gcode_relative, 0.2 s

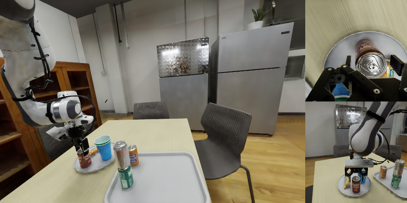R 483 273 98, -2 2 -100, 26 96 1, 76. Camera 87 -302 482, 92 30 -24, 29 -95 -10

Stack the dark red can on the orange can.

G91 G1 X-0.4 Y-0.6 Z-4.2 A0.0 B0.1 C0.1 S75.9
